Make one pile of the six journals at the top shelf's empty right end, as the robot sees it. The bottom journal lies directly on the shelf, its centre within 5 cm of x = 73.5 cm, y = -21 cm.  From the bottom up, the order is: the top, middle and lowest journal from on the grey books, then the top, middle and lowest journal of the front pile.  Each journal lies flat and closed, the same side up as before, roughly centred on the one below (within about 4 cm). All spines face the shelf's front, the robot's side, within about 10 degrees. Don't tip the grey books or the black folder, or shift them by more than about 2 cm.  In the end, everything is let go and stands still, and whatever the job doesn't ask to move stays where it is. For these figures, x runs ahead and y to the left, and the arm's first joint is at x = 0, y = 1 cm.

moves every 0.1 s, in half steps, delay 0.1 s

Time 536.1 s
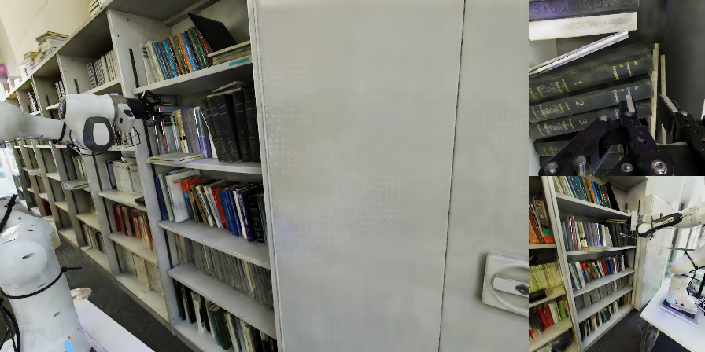C513 R409485516563505577504400504029e309492380

R430550508
R443538502
R443540502499506496500
R443540502501506496500
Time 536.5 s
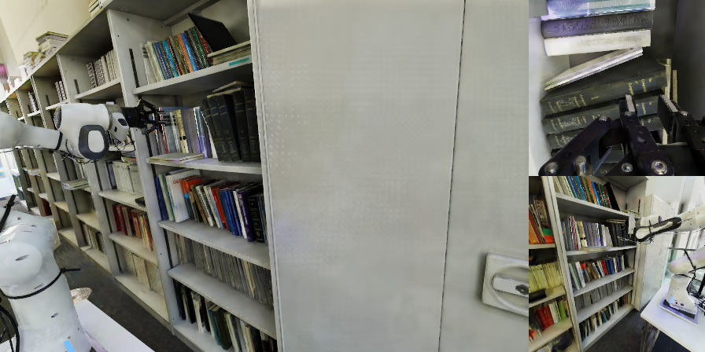C513 R400492520563507577505400505029e302496383

R434548508499506496500
R447536500499506496500
R447538500499506496500
R445542504499506496500
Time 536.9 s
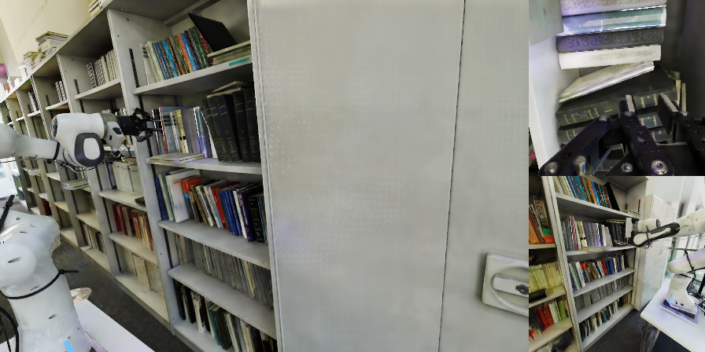C513 R392498525564507577505400504029e295501387

R438552511498506498500
R451540503498506498500
R455542505499506496500
R456544512499506496500
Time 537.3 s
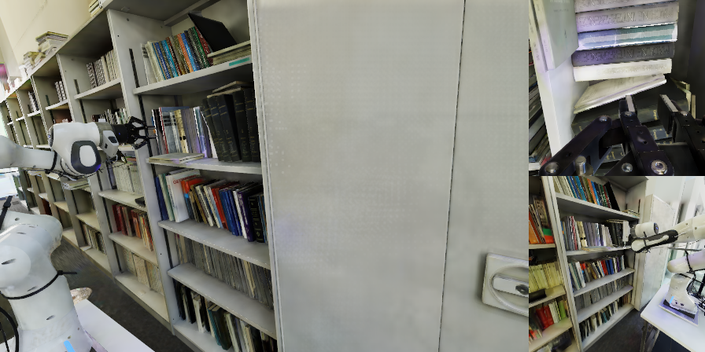C513 R384506529564507577506400505029e289507390

R450554521499504496500
R462538513499504496500
R463538519499504494500
R462538527501504494500
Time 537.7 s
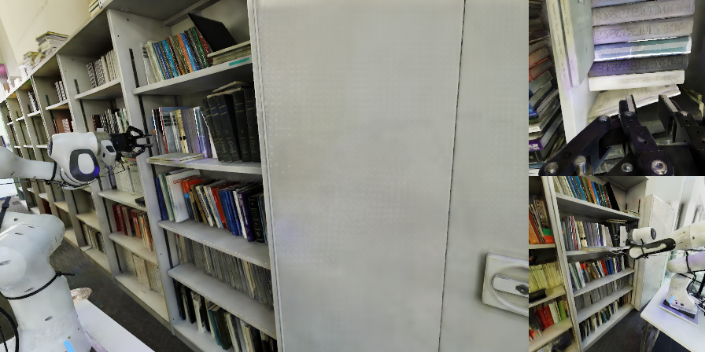C513 R378515533564508577506400505029e284513394

R458548538501502494500
R468534528501504494500
R471534530501504492500
R473536534503502492500
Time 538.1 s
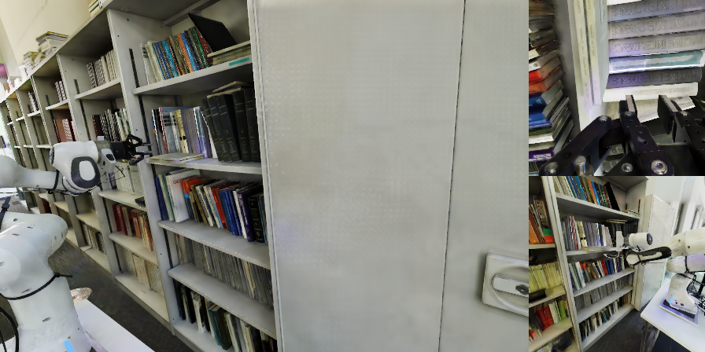C513 R373523539564508577506400506029e281518399

R467546544503500492500
R475532533503500492500
R474532537503500490500
R474530537503500490500
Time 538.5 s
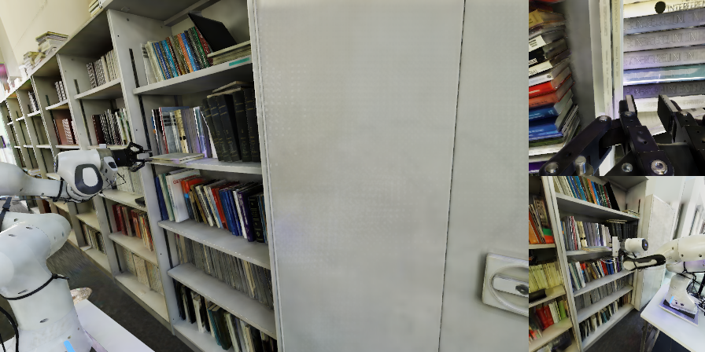C513 R370532546563509577507400506029e278523405

R472532538505500491500
R480526539505500491500
R488516537506502489500
R497508532506502489500
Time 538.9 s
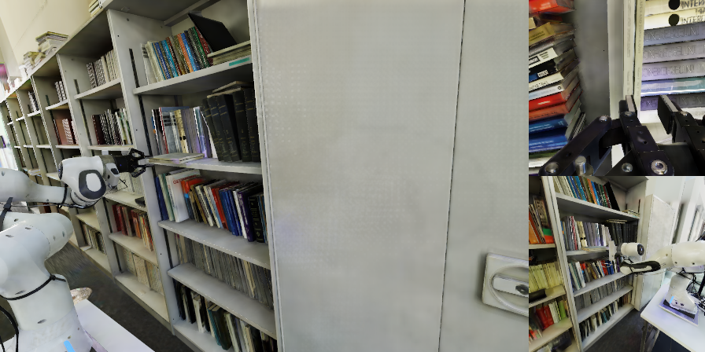C513 R367539552562509578507400506029e277528411

R504496527503502490500
R505490521503500490500
R506486517503500490500
R504486515503500492500
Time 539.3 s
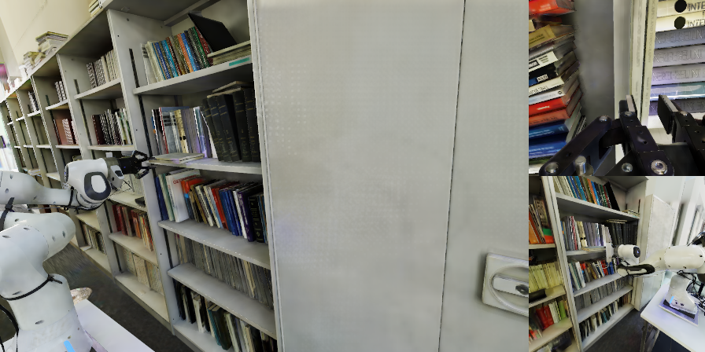C513 R369540556563508577506400505029e277530416

R504490515501498492500
R502490514501498492500
R500490512501498492500e500506512
R497492508501498494500
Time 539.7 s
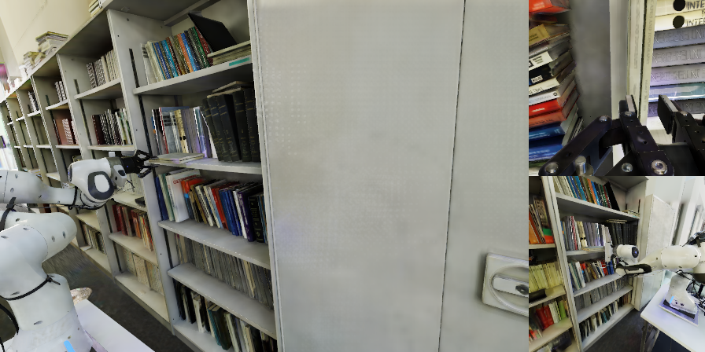C513 R370540558564506577505400504029e278531419

R493492505499498494500
R492492501499498494500
R490492501499498492500
R490492501499498492500
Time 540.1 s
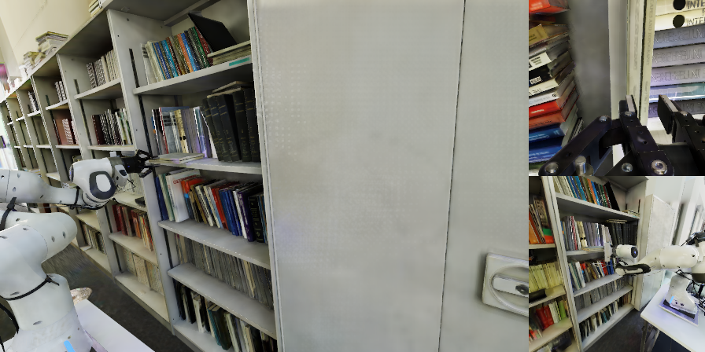C513 R371539559564506577505400504029e278531420

R492492499499498494500
R494494497
R497496495
R499496496
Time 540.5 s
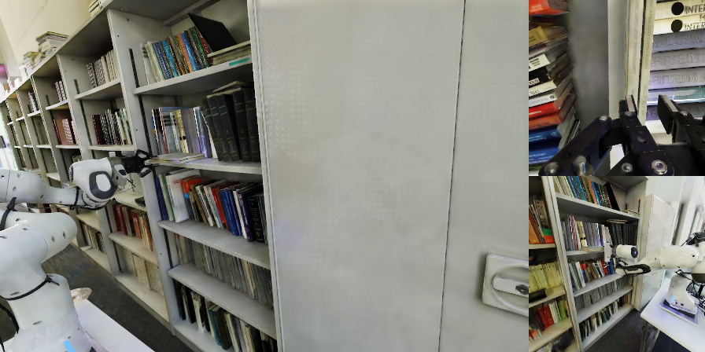C513 R370539559563505577503400504029e278531420

R501496496
R501498494
R501498494
R501498494
R501498494
R501500496
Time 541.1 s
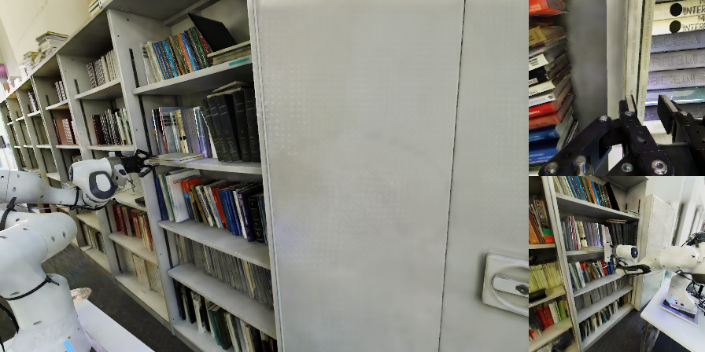C513 R370538559563505577503400504029e278531420

R501502496
hold
hold
hold
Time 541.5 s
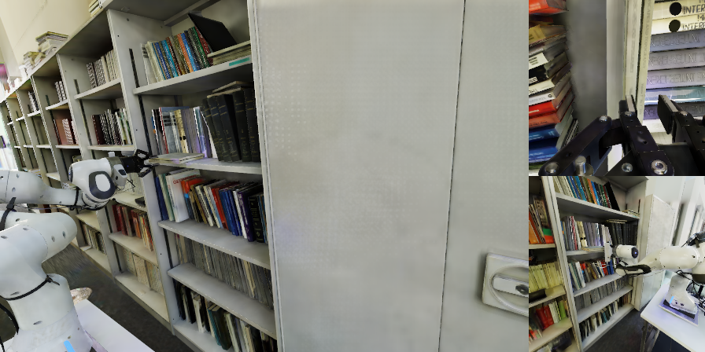C513 R370539559563505577502400504029e278531419

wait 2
R504500511
R509500520
R512500528
R517500537
R518502543
R520504545
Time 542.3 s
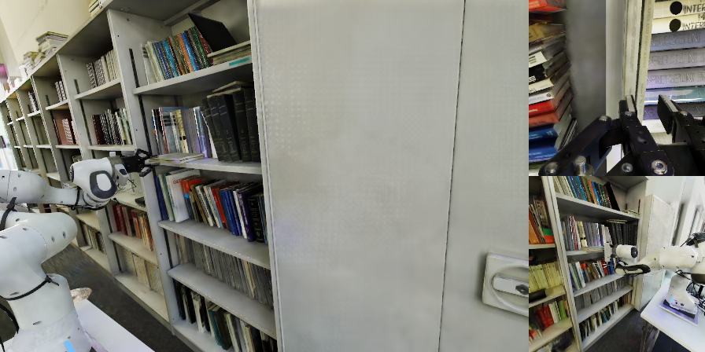C513 R371538560564504577502400504029e279531421

R518508545
R516510545
R514510543
R514508543
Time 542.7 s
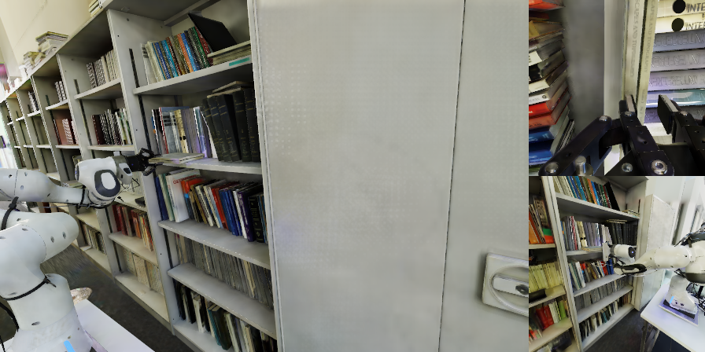C513 R374538563564504577501400505029e280532425

R514508543
R516508543
R515508539
R516508539
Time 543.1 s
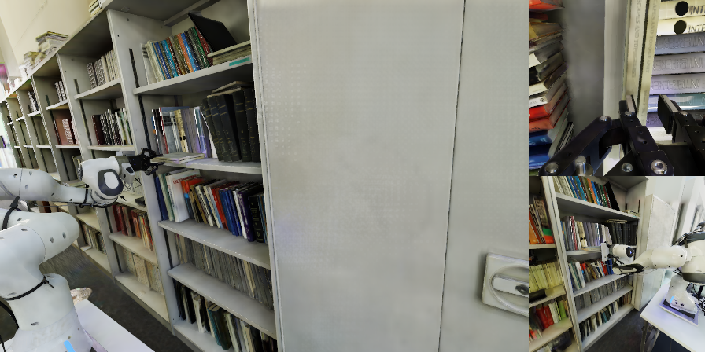C513 R375538566564504577500400505029e281532428

R516508539503498505500
R517508537503498505500
R513508532503498507500
R510508528503498507500
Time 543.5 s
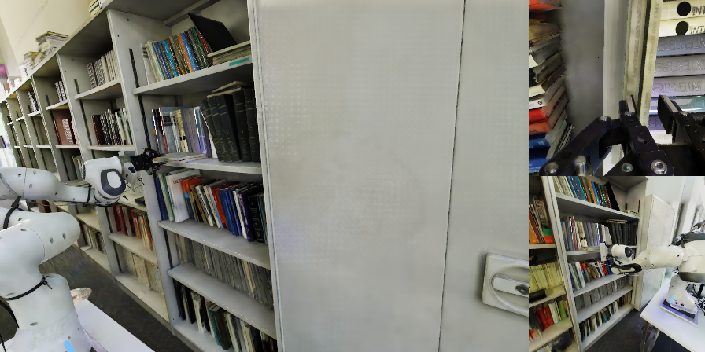C513 R376538568564504577500400505029e282532430

R508508526501498506500
R507508523501498506500
R507508523501498506500
R507508521501498506500
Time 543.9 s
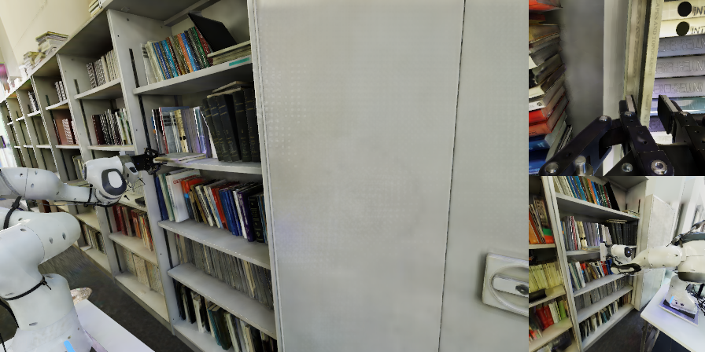C513 R376539569564504577501400505029e283532431

R506504515
R505502509
R505500507
R505500507
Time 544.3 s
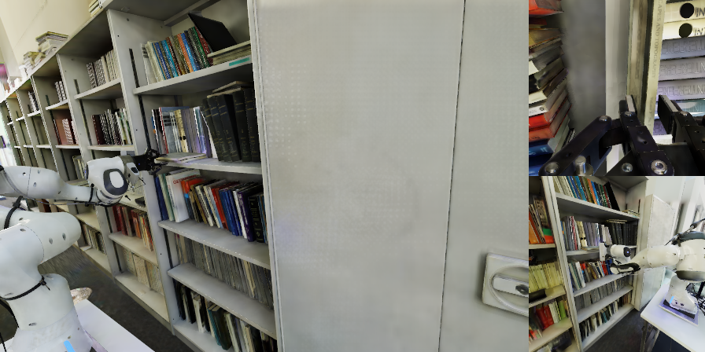C513 R376539570563505577503400504029e284531432

R505500507
R505500507
R505500507
R505500507
R505500507
R505500507
R505500507
R503498505
R502494502
R502494502500500498471
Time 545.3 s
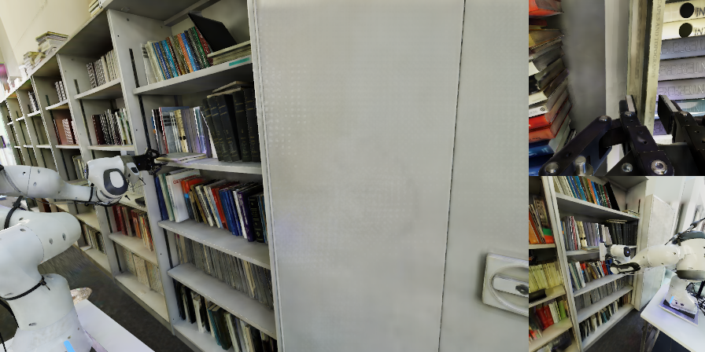C513 R376539570563505577503400504029e284531432

R502494502500500498471
R504492501500500498474
R506490501500500498483
R506496499498500500489
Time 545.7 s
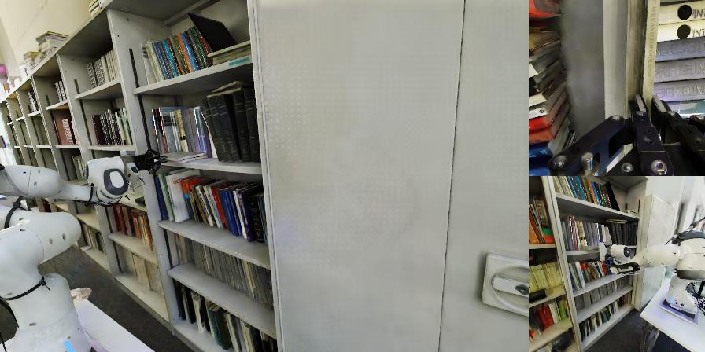C513 R376539571563504578503400503011e284531432

R506496499498500500489
R506498499498500500489
R506498499
R506498499
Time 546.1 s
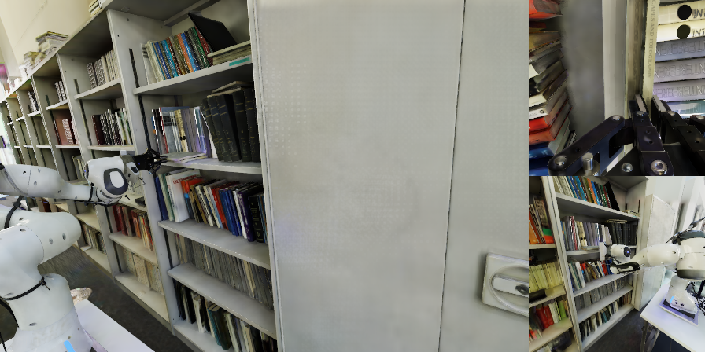C513 R376539571563505578503400503011e284530432

R506498499
R506498499
R494492483501502496490
R482486469503502492490
R474468444503502492490
R466452418505502493490
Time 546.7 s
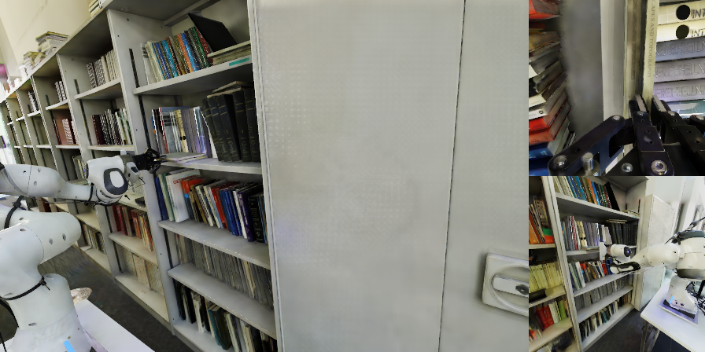C513 R376538570563504578503400503011e283530430

R465426384505502493490
R470410358503502492490
R481424380503502494490
R504426375
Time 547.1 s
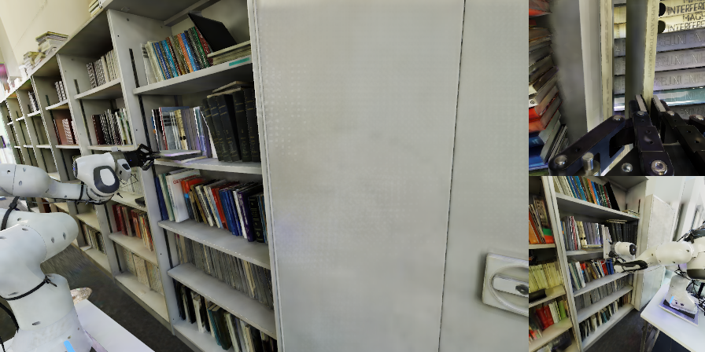C513 R371528558562500578501400500010e281526420

R525426372498500498490
R541414360
R548410353e542406365
R548414351498496498490
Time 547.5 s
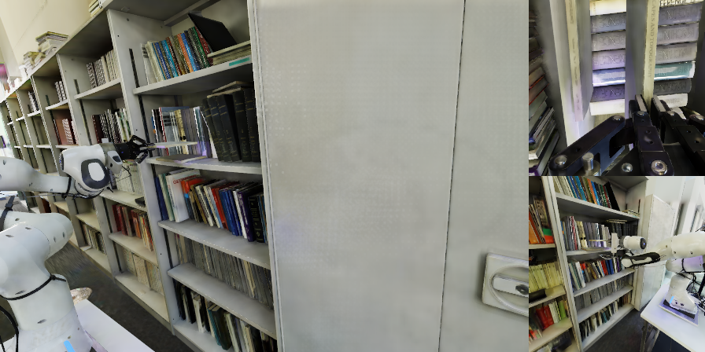C513 R376517542564500577500400500010e282518405

R546422353
R544424355500494498490
R543424359500494498490
R547422361502494498490
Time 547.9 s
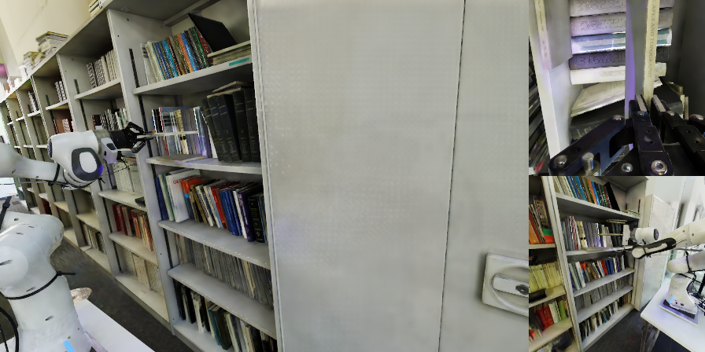C513 R384504524563500578500400500010e290508387

R551420364502494498490
R550432378
R548442394
R542450405
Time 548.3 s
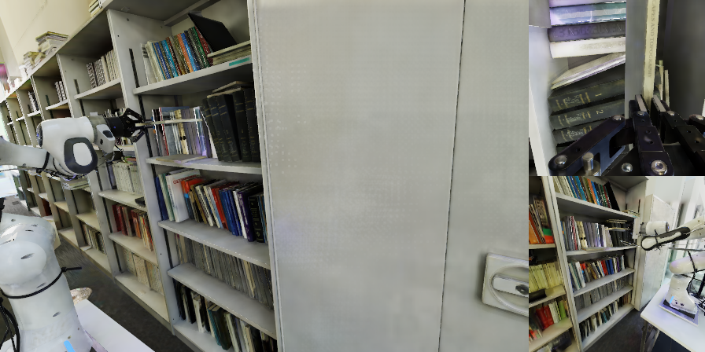C513 R394493508562499579499400499010e298503372

R523464429
R524464431
R531462430
R542456423
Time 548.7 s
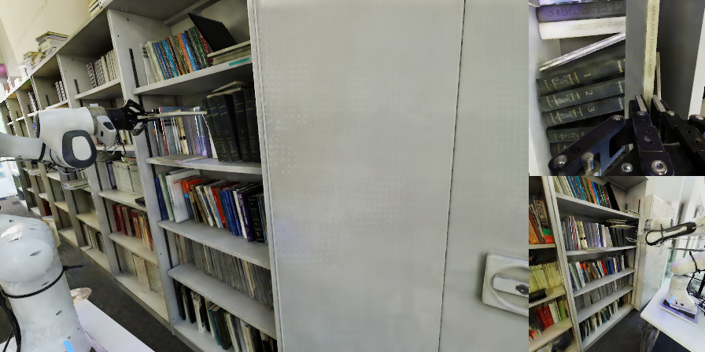C513 R401488500562499578499400499010e303502364

R530466436
R529466438
R531464440500494500490
R540456435500494500490
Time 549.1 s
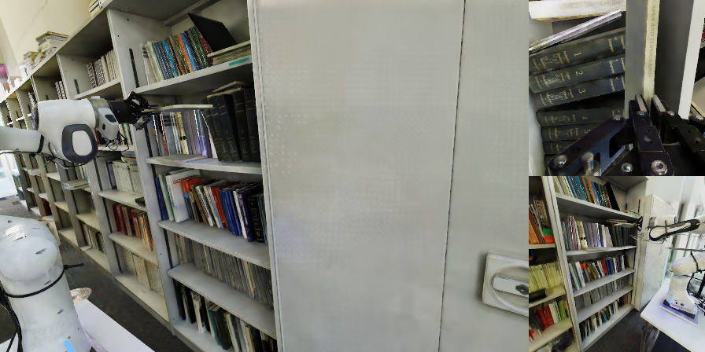C513 R409483492563499577498400500010e308502358

R528462448502494500490
R530460450502492502490
R532458450502492502490
R541454443500492502490
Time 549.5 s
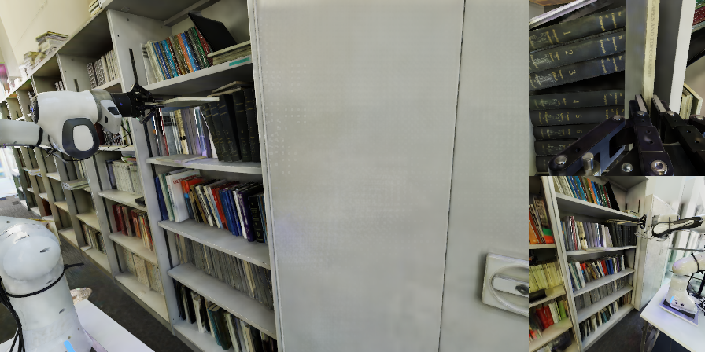C513 R417478484564498577498400500010e312502354

R529460454502492502490
R529460454502490502490
R531460454502490502490
R540456447500490502490
